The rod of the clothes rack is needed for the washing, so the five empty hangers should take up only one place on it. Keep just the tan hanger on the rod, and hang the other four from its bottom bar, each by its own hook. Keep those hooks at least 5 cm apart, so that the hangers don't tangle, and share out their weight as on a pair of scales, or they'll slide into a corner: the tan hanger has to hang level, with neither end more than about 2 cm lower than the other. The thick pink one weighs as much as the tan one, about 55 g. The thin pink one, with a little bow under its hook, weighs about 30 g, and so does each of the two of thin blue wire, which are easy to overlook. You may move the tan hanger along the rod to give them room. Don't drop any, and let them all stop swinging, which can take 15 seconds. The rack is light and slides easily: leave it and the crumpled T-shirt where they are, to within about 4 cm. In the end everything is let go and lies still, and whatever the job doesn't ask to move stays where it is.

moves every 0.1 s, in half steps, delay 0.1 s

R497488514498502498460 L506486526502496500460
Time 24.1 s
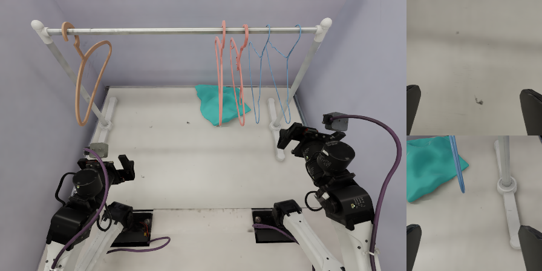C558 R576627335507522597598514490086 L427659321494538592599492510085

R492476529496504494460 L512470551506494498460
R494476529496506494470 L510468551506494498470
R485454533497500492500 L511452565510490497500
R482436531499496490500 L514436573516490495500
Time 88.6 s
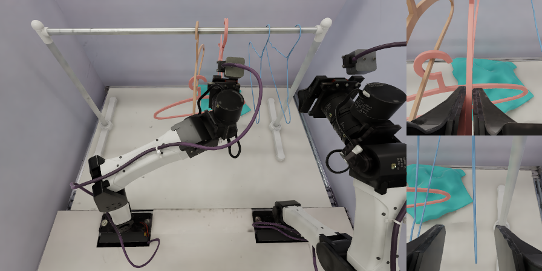C558 R573592346496518598600499505043 L515602362500501600600501500004

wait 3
L502510474500504500497
L504522450502508498497
L504536425500514498497
L495526412502516494497
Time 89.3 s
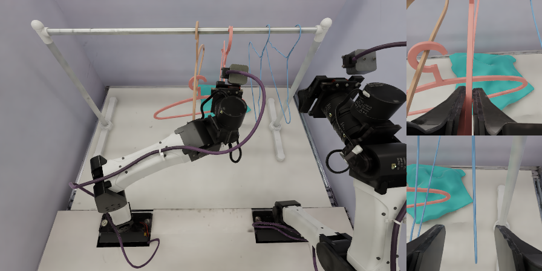C558 R573592346496518598600499505043 L518608359503503600600505497004

L481504411503516488497
L473482440505508484497
L472492444503510484497
L474510444501512488497
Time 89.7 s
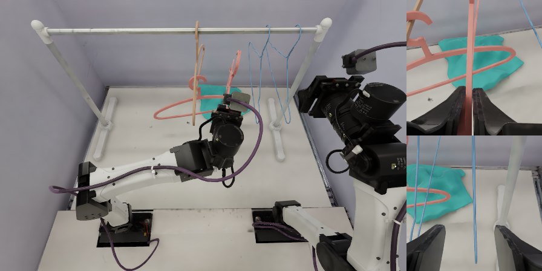C558 R573592346496518598600499505043 L519614346513504599599507486004

L475536432497518492497
L480520447499514492497
L476518452499518490497
L470526454499522490497
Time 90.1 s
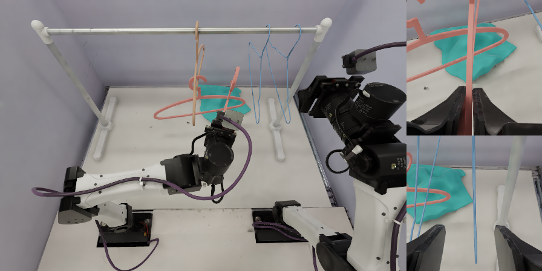C558 R573592346496518598600499505043 L517620337521506598597508479004

L466544445498530494497
L465548443498538494497
L468548448497542492497
L475542460497538492497
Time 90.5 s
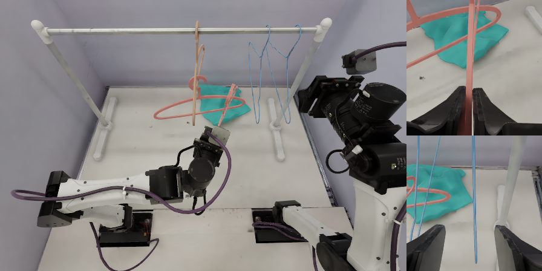C558 R573592346496518598600499505043 L511629330533508594594509466004

L479544468498542494497
L486550471498548496497
L482558475500554498497
L480556481502558500497
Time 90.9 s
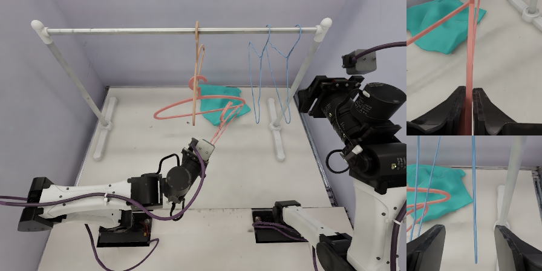C558 R573592346496518598600499505043 L506639324551512585585508448004

L483544483504560498497
L486536481506562498497
L486528477508562495497
L484524471510562495497
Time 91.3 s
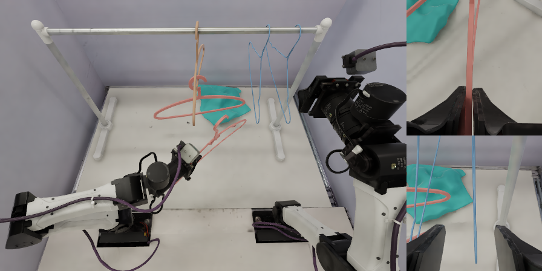C558 R573592346496518598600499505043 L500650324568516572572507431004

L479520466512562495497
L477518458514562495497
L466520449513558493497
L457524441512556495497
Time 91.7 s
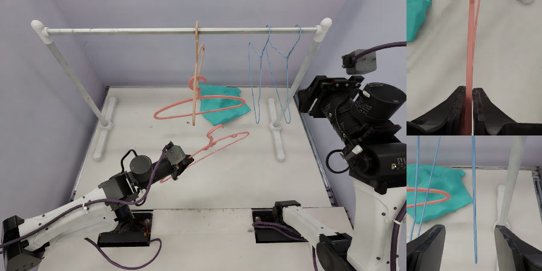C558 R573592346496518598600499505043 L493655323582514556556506417004

L447524436513548493497
L441524434514542495497
L443526438512536495497
L448524446510530497497
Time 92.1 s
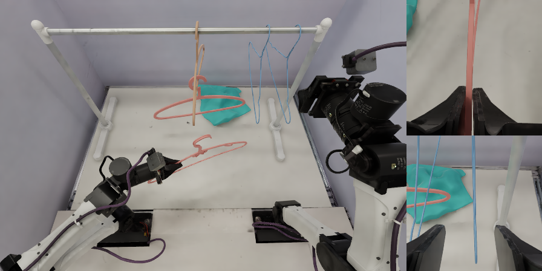C558 R573592346496518598600499505043 L482657318589507545544508411004

L457524459508526499497
L463526469506522500497
L466526479506520500497
L467520487508518499497
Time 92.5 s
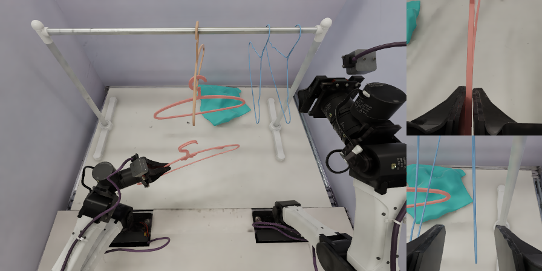C558 R573592346496518598600499505043 L473658316591503542542510410004

L462514507510514499497
L458510523512510499497
L457510543508508499497
L458510553508506499497
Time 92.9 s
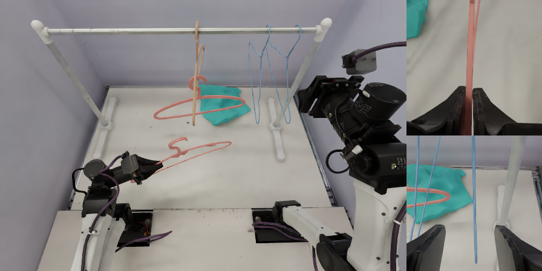C558 R573592346496518598600499505043 L465660320590502544544509410004

L471504540510508499497
L476494546512508501497
L474488554512506499497
L481484542510506501497
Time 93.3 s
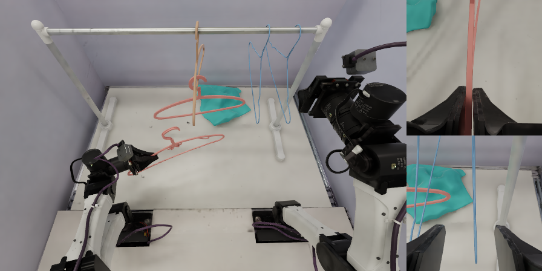C558 R573592346496518598600499505043 L459663329590502544544504410004

L480480556508506499497
L483474562506506500497
L485470559508508499497
L491470567504510498497
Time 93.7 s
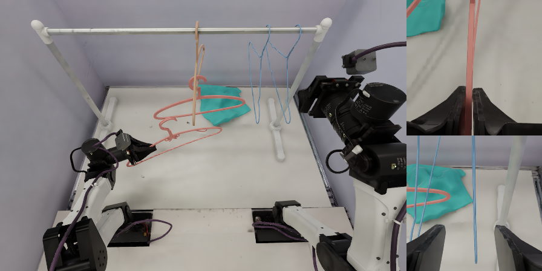C558 R573592346496518598600499505043 L456662339590501543543501410004

L499468566502512498497
L504460572502516498497
L512458571502518500497
L517464563500518500497
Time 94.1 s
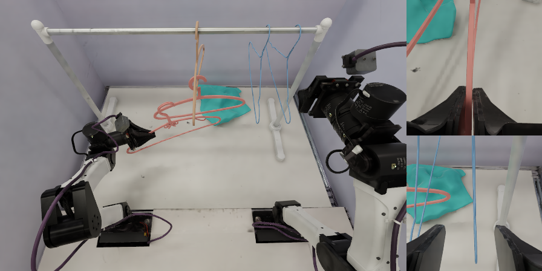C558 R573592346496518598600499505043 L455659352592501539539498408004

L518468551500518500497
L517478539498516498497
L512490521496512498497
L511492513496510498497
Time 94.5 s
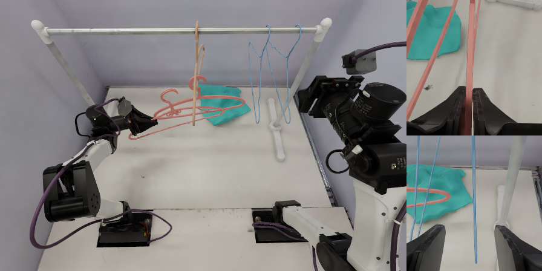C558 R573592346496518598600499505043 L456654362594500533533499406004

L511488511500510500497
L511484513502510500497
L511490513500508500497
L509494509498508500497
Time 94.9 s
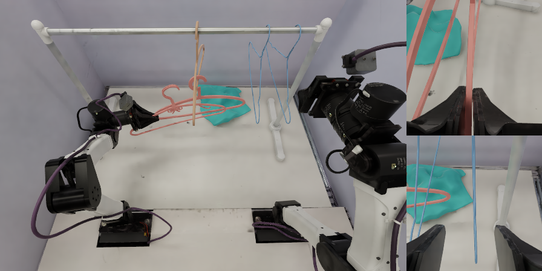C558 R573592346496518598600499505043 L457652366595500531531499405004

L509492509498508500497
L509492509498506500497
L509496507498506500497
L508502501498506500497
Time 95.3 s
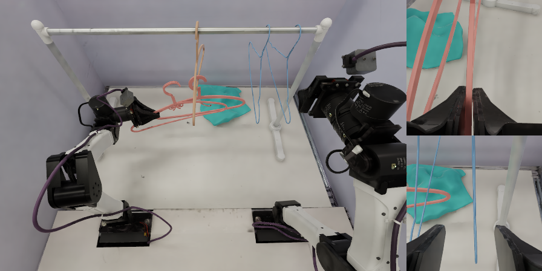C558 R573592346496518598600499505043 L458651368596500529529499404004

L504502500
L504502496
L504502494
L504500494
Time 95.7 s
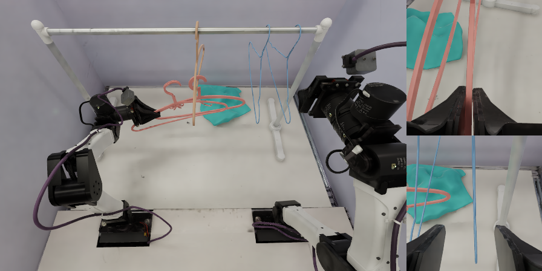C558 R573592346496518598600499505043 L458651369596500529529498404004

L504500494
L504500496
L502500496
hold
hold
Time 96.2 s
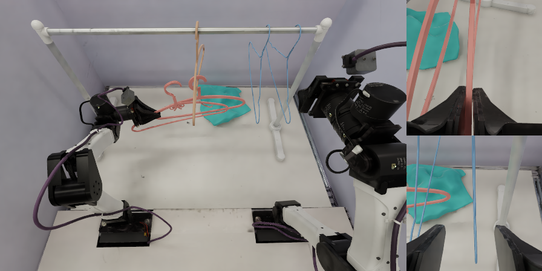C558 R573592346496518598600499505043 L459651368596500527527497404004

hold
hold
hold
L516498505
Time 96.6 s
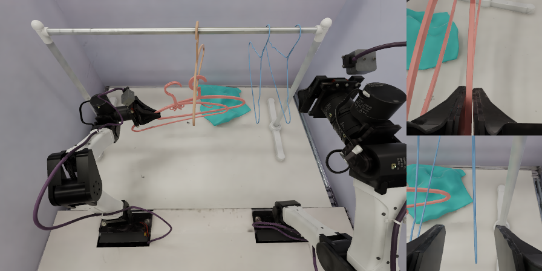C558 R573592346496518598600499505043 L459651368596500527527498404004

L533496509500502500497
L547496512500504500497
L552498518500506500497
L548502526498504500497
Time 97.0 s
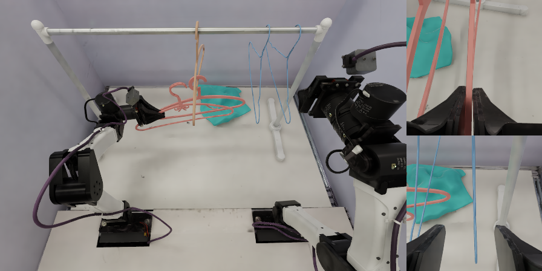C558 R573592346496518598600499505043 L464650367598500521521499402004

L545502533498502500497
L539502535500500500497
L533502534502500500497
L524512526
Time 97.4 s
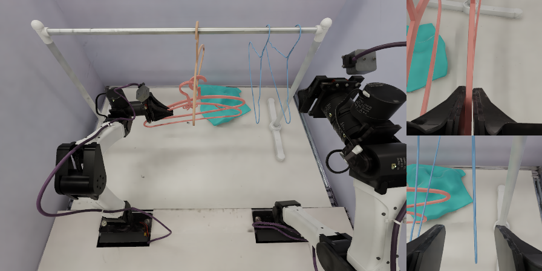C558 R573592346496518598600499505043 L472650371599500516516499401004

L520520523
L515526517504496500497
L513530513506494500497
L511536511506494500497
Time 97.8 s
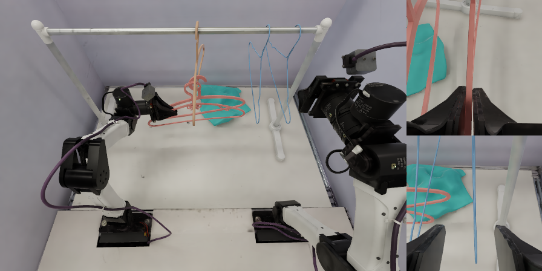C558 R573592346496518598600499505043 L475653373599500514514498401004

L507538508504494500497
L504534506
L500530506500494500497
L500528506
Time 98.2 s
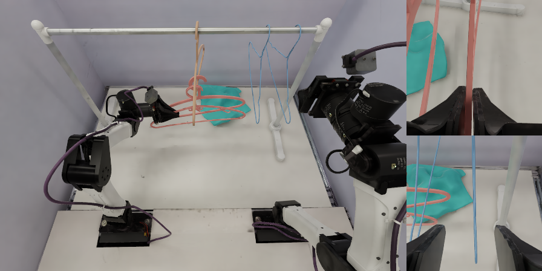C558 R573592346496518598600499505043 L477657373599500514514499401004

L500528506
L500528504498494500497
L501526508
L501520514
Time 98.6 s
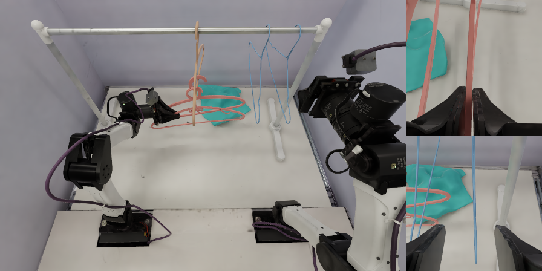C558 R573592346496518598600499505043 L477659373599500515515499401004

L501518514
L501512512
L501504510
L501500508504496500497
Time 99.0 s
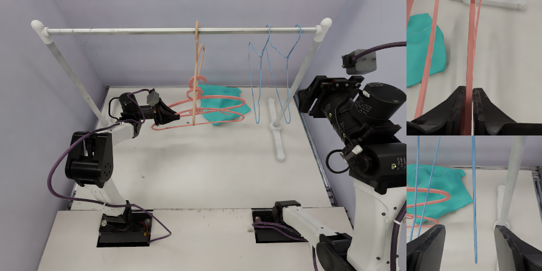C558 R573592346496518598600499505043 L477662374599501515515496401004

L501500508504496500497
L501500508504496500497
L501500508
L500502506
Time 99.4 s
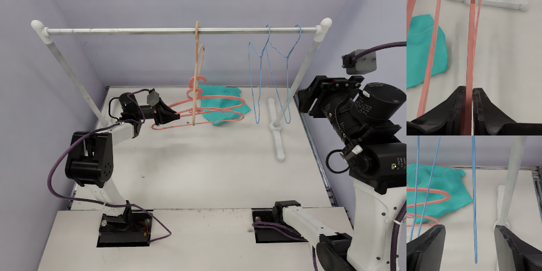C558 R573592346496518598600499505043 L477661375599501516516498401004

hold
hold
hold
hold
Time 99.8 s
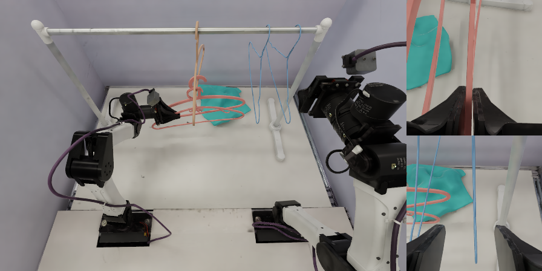C558 R573592346496518598600499505043 L477661375599500517517499401004

hold
R496492522502508502500 L500502498498500500514
R489486545504516502500 L500502498498500500514
R475486564504516502500 L498502500496500498530
R468488581504516502500 L498502504494500498518
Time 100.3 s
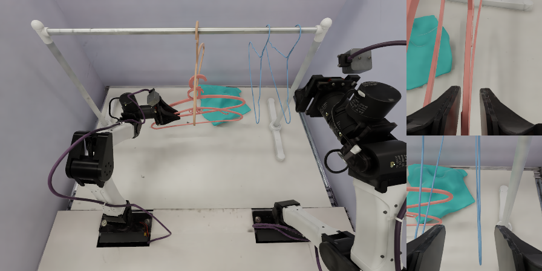C558 R570593348495518598600499505043 L477661375599500517517499401019

R470488579504514504500 L498502506494500500512
R468484573506514504500 L496494506492502501511
R465478569508512505500 L497482508494502500511
R465468561512510505500 L495476510496502500507
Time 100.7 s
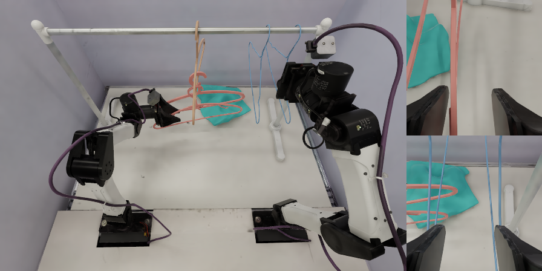C558 R562598362498525597600497503043 L477662376599501517517497401040

R463470565510510505500 L490470505
R459478569506510506500 L484464499
R459480569506508506500 L482460495496504500500
R463484565506508504500 L466448499498498500500
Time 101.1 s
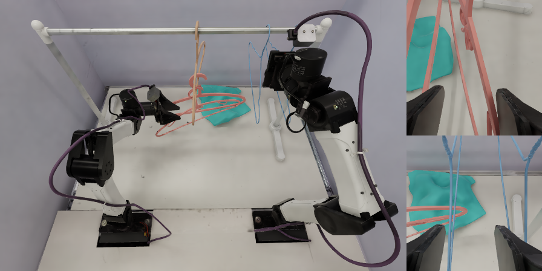C558 R554597373499524597600497501043 L477659378599501517517495402044

R467486561506506504500 L450440502502494500500
R479478540508506505500 L443432492500482502500
R492474521508506505500 L444428480500474504500
R504474504508506505500 L447416466499464508500
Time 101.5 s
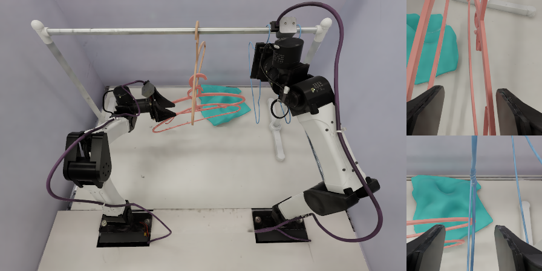C558 R548599382500526597600496501043 L471655379598502522522492403044

R508470497508504505500 L445416458499456508500
R508474499508504505500 L453448468494464506500
R506476500508504503500 L449464470490460507500
R506478500506504504500 L448472472487456507500
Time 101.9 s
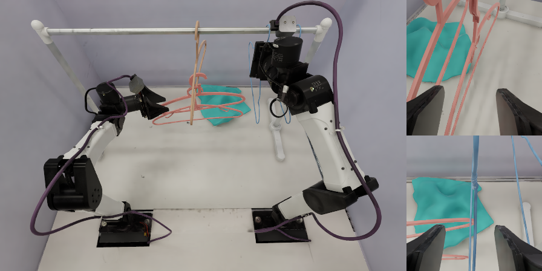C558 R548598382501525597600497500043 L466640373593503537537497407044

R506484500504504504500 L439466465485448507500
R504490500 L434446455491446509500
L432440453493444511500
R500506502 L432448455489442509500
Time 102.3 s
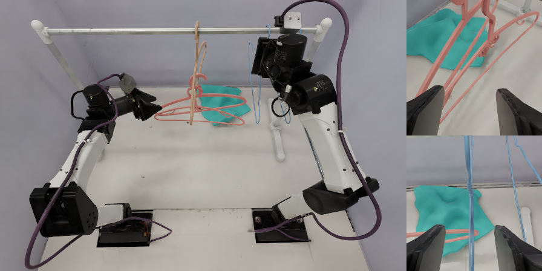C558 R549595382502522598600499498043 L459633368582507557557496418044

R500506502 L431454459487442509500
R500506502 L429448461489440509500
R500506502 L426442458489440509500
R500506502 L426440456491440509500
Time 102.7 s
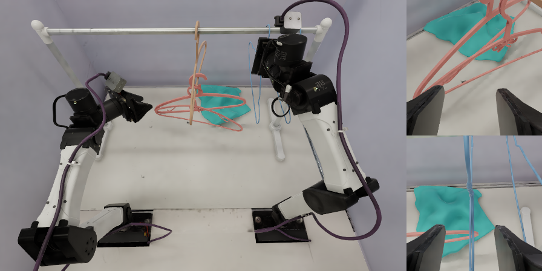C558 R549595382502522598600499498043 L452624362564513575576496435044

R500506502 L426442452490440507500
R500506500 L428446449490440507500
R498506500 L428448445488438505500
R498506500 L431446443488438503500
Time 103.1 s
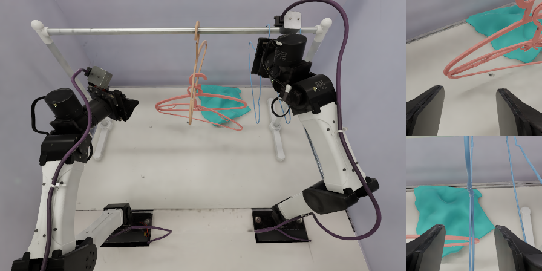C558 R549595382502522598600499498043 L442614357541517590591499459044

R500504500 L431446439490438503500
R500504500 L429452439490440501500
R500504500 L442468450492452501500
L448470456494458498500
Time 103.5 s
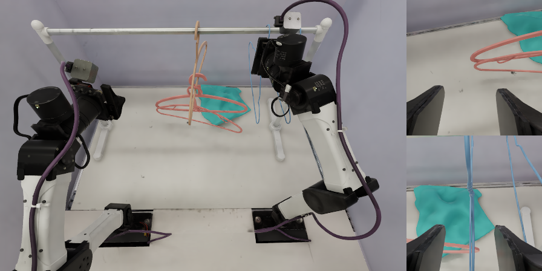C558 R549595382502522598600499498043 L435605350517520597598501483044

L461472463496466498500
L467466464500470498500
L472466470502474498500
L476480480502480498500
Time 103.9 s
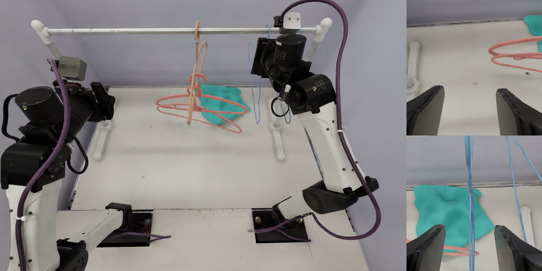C558 R549595382502522598600499498043 L431600345503521598600502497044

L483480483502486498500
L489480487502490496500
L493472487506492496500
L497470486508494495500
